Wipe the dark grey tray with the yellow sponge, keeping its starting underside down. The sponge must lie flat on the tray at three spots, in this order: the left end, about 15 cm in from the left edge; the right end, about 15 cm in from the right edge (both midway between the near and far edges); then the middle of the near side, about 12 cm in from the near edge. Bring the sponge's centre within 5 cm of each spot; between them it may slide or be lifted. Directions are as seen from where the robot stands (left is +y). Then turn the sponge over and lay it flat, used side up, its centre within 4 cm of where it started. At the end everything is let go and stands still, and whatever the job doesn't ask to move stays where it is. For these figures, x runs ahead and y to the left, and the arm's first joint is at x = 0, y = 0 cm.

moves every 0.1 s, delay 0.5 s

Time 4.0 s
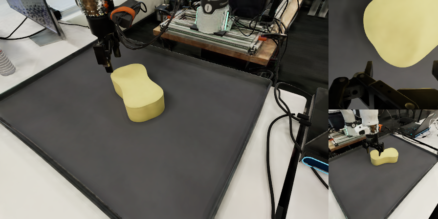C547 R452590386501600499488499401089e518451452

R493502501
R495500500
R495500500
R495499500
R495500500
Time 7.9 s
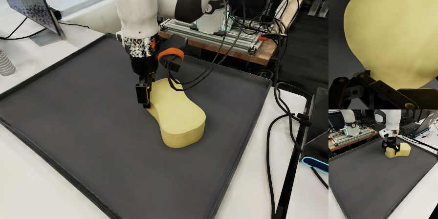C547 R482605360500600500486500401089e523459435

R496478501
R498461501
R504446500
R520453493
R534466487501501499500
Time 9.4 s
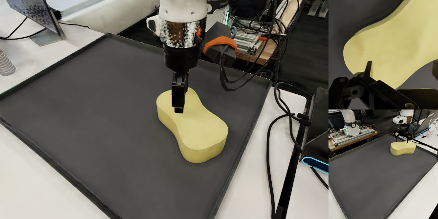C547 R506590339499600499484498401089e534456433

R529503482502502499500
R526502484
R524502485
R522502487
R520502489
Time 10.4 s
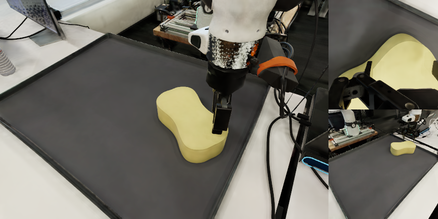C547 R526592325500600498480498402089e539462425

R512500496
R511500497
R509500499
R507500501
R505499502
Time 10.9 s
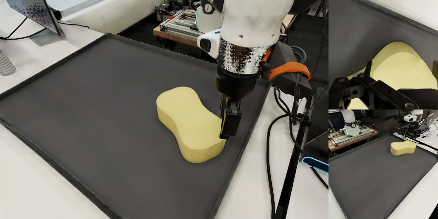C547 R529593321500600498480498402089e540464423

R505499503
R505499502
R504499501
R503499501
hold
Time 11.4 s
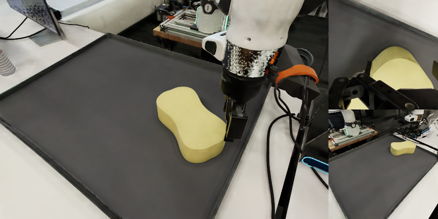C547 R531593320500600499479498402089e541465422

hold
hold
R500508499500498499500
R501517498500496499500
R500530498500496499500
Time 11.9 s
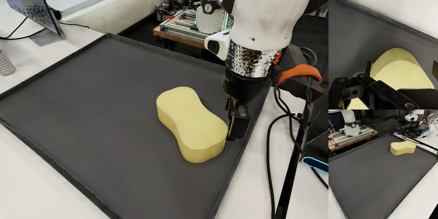C547 R533593320500600500480500402089e541466421

R499539497499496500500
R490533497498496500500
R482524497498496500500
R475512506498495500500
R471503514497493500500
R470499526497491500500
R471498537497490500500
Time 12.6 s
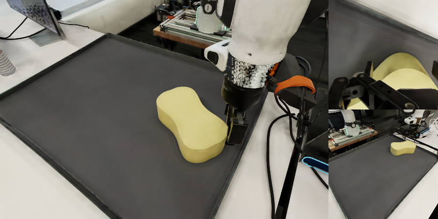C547 R533600321500600502480502402089e541468419

R472496546498489500500
R472493550498489501500
R472492551498489501500
R472491552498489501500
R479492541498491500500
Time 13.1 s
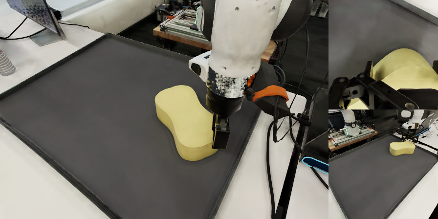C547 R527606323501600502483502401089e538471418

R478492540497490500500
R476492540497490500500
R473493543497489500500
R479493536497491500500
R478493536497491500500
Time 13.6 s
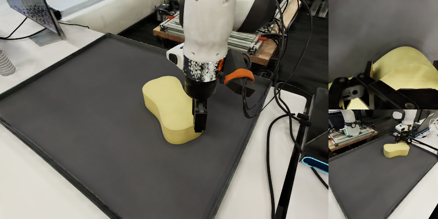C547 R515607339501600503493503400089e533464425

R477493537497490501500
R473493540497489501500
R479493533497491501500
R476492534497491501500
R474492535497491501500
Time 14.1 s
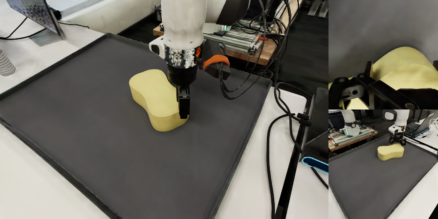C547 R506606351501600503502503400089e530460431

R469493538497490501500
R475493531498491501500
R474493532498491501500
R472493531497490501500
R468493534497489501500
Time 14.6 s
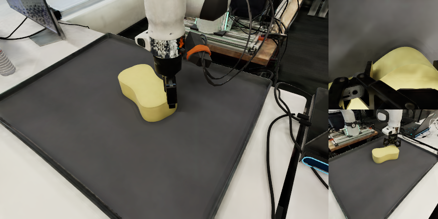C547 R497606362501600502510502400089e527457435

R474494529497491501500
R473494529497491501500
R472494529497491501500
R468493531497490501500
R475493525497492501500
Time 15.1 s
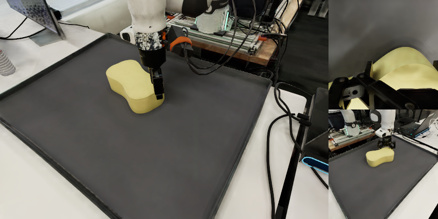C547 R486606372501600503518502402089e523455440

R473493526497492501500
R471494526497491501500
R467494528497490501500
R473494523497492501500
R470494521497492501500
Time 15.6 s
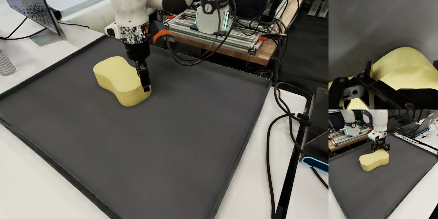C547 R474606382501600503526502404089e519455444

R467494520497491501500
R461495521497490501500
R469496516497492500500
R467498516498492500500
R465500516498492499500
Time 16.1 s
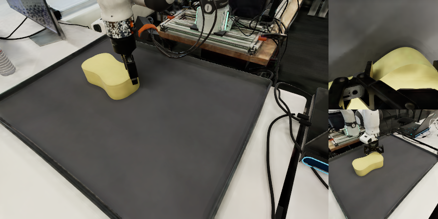C547 R464606390501600503533502406089e515455448

R461501517498491499500
R469501513498493499500
R467501513498492499500
R465501513498492499500
R473501509498493499500
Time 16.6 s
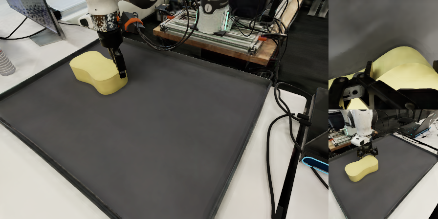C547 R451604399499600502542502409089e511455452

R478501507498494499500
R485501504498495498500
R496492503498496498500
R503482503498497499500
R503464502498498499500
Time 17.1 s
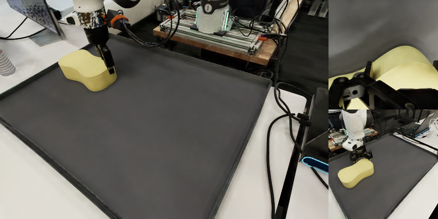C547 R438604405499600502549502413089e506457454

R501446502
R486451501
R471463500
R460480498
R469494499
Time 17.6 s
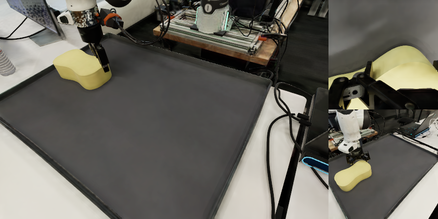C547 R433603407500600502551502414089e505458456

R465503496498499499500
R461508494
R454508493498500499500
R460507494
R457507494
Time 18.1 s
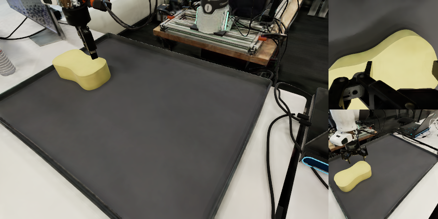C547 R426589407499600502551502414089e508455458

R455507493
R450506492
R459505493
R460506493498499499500
R464506494
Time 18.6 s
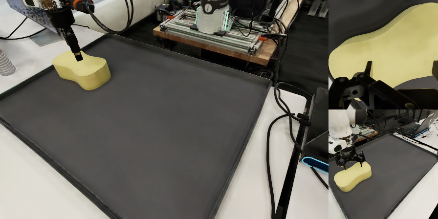C547 R413590406499600502549502413089e501461457

R466505494
R469505494
R473504495498498499500
R479504496498498499500
R482503496497498499500
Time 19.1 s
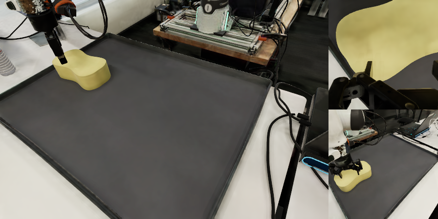C547 R399591405499600502548502413089e493469454

R484503497497498499500
R485502497497498499500
R486502498498498500500
R486502497498498500500
R488502498498498500500
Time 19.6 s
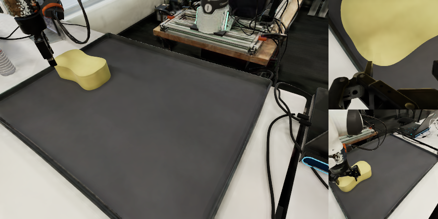C547 R390592404500600502548502412089e488477453

R491502498498497499500
R493501499498497499500
R495501499498497499500
R496501500498498500500
R497501500498498500500
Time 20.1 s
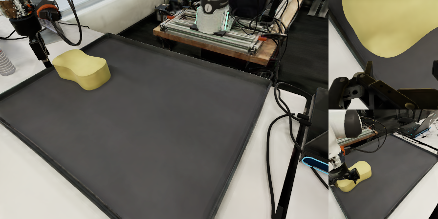C547 R386593403500600502547502412089e486480452

R497501500498498500500
R497500500
R497500500
hold
hold
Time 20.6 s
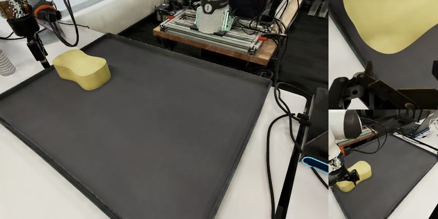C547 R385593403500600502547502412089e485482452

hold
hold
hold
R500503507500505500500
R501505516500510500500
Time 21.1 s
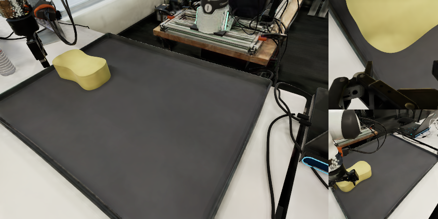C547 R384593403501600500549500413089e485482452

R502516521500513500500
R504526523500515500500
R510533518500512500500
R514535512500508500500
R521524508500505500500
R527512506500503500500
R538502501500501500500
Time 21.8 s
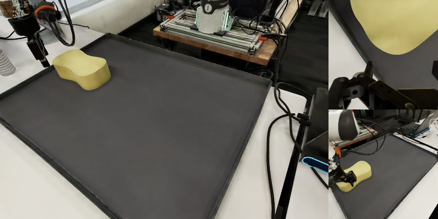C547 R383594406500600500545500411089e485483453

R549495496500498500500
R548491496
R553489495500497499500
R557489497500495499500
R559490498501495499500
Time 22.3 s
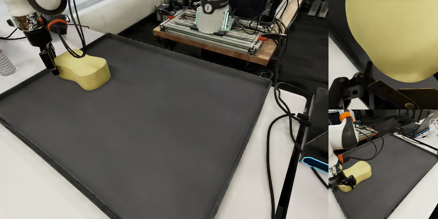C547 R386606411500600500538500408089e484484453

R562491499501493499500
R564491500501492500500
R562491501501492500500
R562491503501491501500
R563490504501490501500
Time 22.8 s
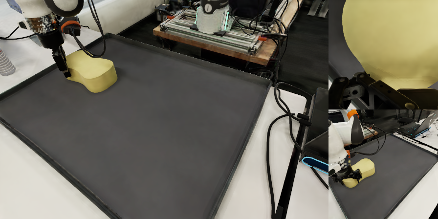C547 R399607407500600499543499410089e489477452

R561490505502490501500
R562490505502490501500
R562490505501490501500
R560490506501491501500
R560490507501490501500
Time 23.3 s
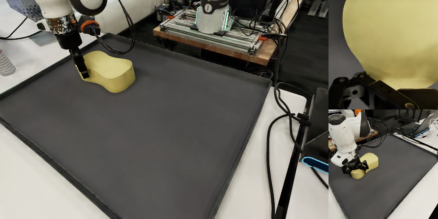C547 R417607403501600499549499413089e496468451

R560490508501490501500
R558490508501490501500
R559490509501490501500
R560490509501490501500
R556490509501490501500
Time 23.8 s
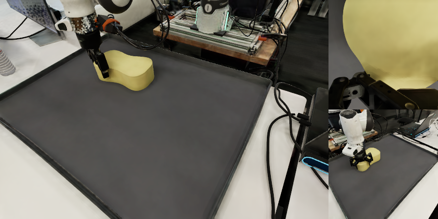C547 R435607402501600499558499418089e503461452

R552491510501491502500
R547491510501492502500
R534489508501494502500
R522486505501496501500
R511470503500497501500
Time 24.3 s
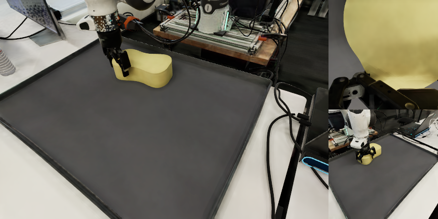C547 R453607401502600499565499424089e510455453

R506456502
R515450503501492501500
R525448503501487500500
R537464502501480500500
R544481503502477499500
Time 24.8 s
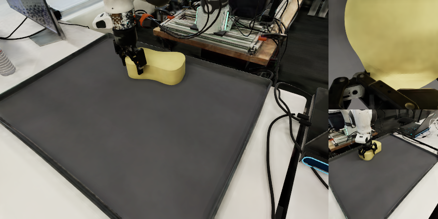C547 R463605401501600500570499429089e516451454

R538493507502482499500
R535500507502483499500
R531501506502484500500
R528500504501484500500
R526499503500486501500
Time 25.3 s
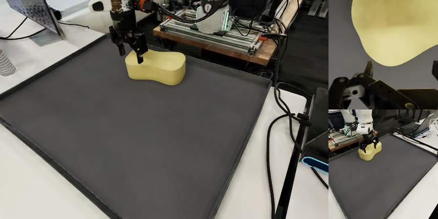C547 R465593398499600498577500437089e524446459

R522498503500488501500
R519497504500489501500
R518497504500490501500
R517497504500491501500
R517497504500491502500
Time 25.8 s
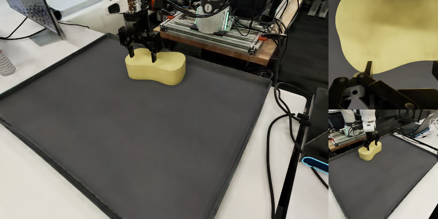C547 R475593397501600500589499455089e528444460

R516496504500492502500
R513496505500494502500
R510495506500496502500
R508495507500497502500
R507495507
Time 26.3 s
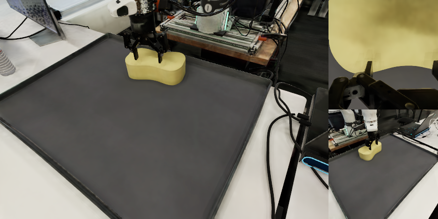C547 R480594396502600500594499467089e529444460

R507495507
R506495506
R504496505
R501497503
R498499502
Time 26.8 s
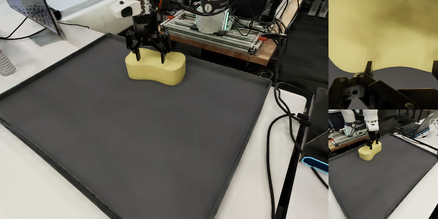C547 R482594396501600500596499471089e530444460

R497501501
R498502500
R499502499
R500502498
R500502498
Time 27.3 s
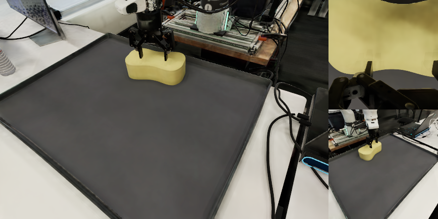C547 R485593397500600500596500473089e532443461

R500502498
R500502498
R500502498
R500502498
R499502498
R499501498
R499500498
R499500498
R499499498
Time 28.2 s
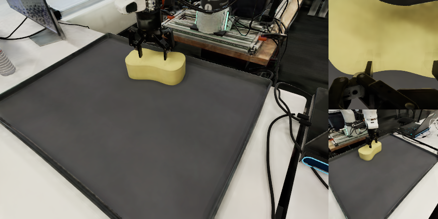C547 R484593398500600500596500473089e532443462

hold
hold
hold
hold
hold
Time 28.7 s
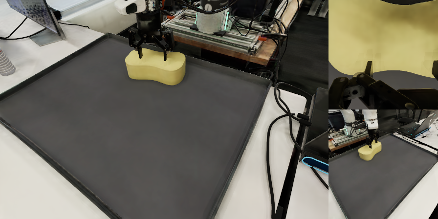C547 R484593397500600500596500473089e532443461

R496504496500503499500
R491508490500505499500
R491512490500505499500
R492515492500504500500
R494516496
R495515498
R497514499
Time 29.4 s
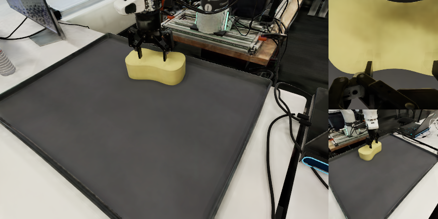C547 R484593396500600500596500472089e531443461

R497513499
R498512499
R498513499
R498514500
R498516501
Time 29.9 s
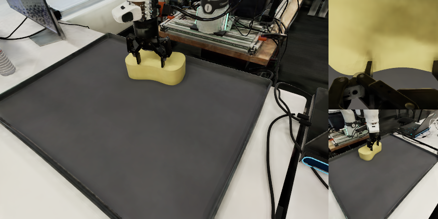C547 R482598394500600500595500468089e526446457

R498517498501500499500
R497519496
R495520491502500498500
R494521487504500498500
R493523484507501497500
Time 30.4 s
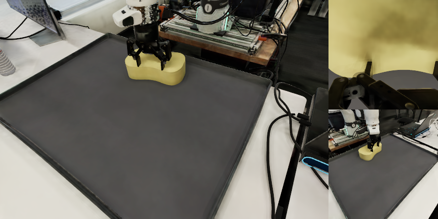C547 R482600394500600500595500468089e524447456

R493524482509501496500
R494527484512501494500
R495529486513500494500
R496531490516500493500
R497533493517500493500
